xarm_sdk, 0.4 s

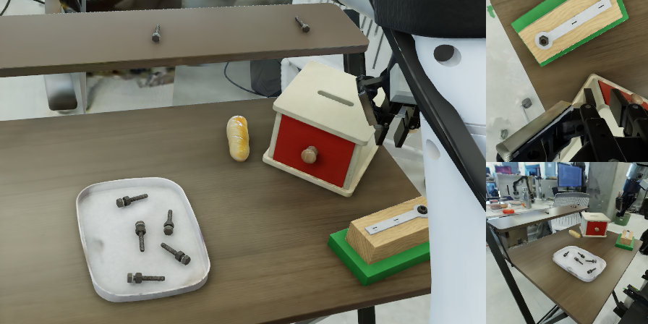R 591 -183 154, 15 -2 -99, 15 99 0, 24. Camera -97 213 690, 74 -22 -63, -17 -98 15
arm.set_servo_cartesian([591.0, -183.3, 153.7, 179.8, 9.0, 171.5])
arm.set_gripper_position(225)

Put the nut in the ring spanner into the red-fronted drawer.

arm.set_servo_cartesian([567.5, -228.0, 138.9, 180.2, 3.7, 171.7])
arm.set_gripper_position(221)
